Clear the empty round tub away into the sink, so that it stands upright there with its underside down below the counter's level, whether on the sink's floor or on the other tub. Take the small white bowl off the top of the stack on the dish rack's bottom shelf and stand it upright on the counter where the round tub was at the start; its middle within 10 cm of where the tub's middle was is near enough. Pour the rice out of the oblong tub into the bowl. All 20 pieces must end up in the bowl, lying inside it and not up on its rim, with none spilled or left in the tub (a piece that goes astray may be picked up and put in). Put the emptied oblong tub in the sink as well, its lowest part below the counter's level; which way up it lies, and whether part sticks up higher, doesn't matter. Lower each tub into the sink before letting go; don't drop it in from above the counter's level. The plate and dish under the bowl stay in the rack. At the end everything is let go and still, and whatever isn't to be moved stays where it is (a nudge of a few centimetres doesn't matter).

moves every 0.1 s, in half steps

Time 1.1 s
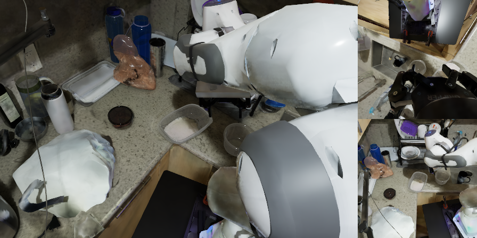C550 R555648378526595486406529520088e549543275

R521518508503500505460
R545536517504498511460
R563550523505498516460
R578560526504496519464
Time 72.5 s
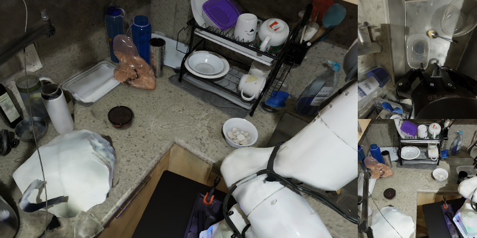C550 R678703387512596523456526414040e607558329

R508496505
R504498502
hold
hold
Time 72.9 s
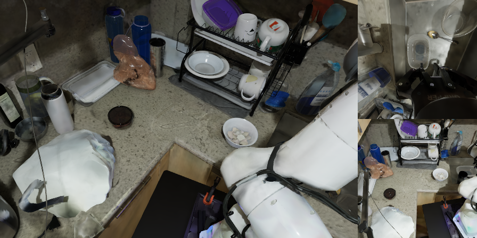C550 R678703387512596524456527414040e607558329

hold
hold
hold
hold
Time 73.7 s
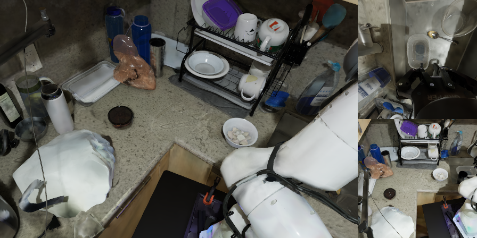C550 R678703387512596524456527414040e607558329

hold
hold
hold
hold
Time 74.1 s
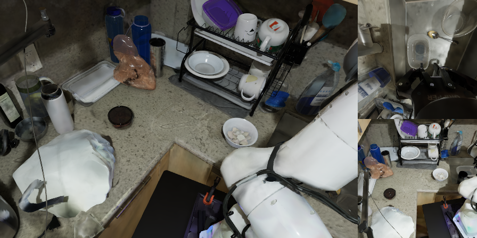C550 R678703387512596524456527414040e607558329

done
